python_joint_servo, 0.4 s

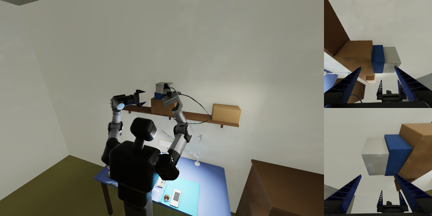R joints -116 -40 6 -87 -44 89 26, 478 -34 906, 91 41 -1, 0 0 -100, 103. L joints -88 56 12 -104 60 89 -20, 475 171 834, 91 -42 0, 1 0 100, 103. Camera -552 -384 1150, 88 32 -35, 34 -94 0
right.servo_j([-2.028, -0.700, 0.103, -1.513, -0.765, 1.556, 0.454])
right.gripper.move(0.103)
left.servo_j([-1.533, 0.977, 0.206, -1.818, 1.040, 1.547, -0.343])
left.gripper.move(0.103)

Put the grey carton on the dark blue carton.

right.servo_j([-2.018, -0.716, 0.086, -1.545, -0.780, 1.580, 0.459])
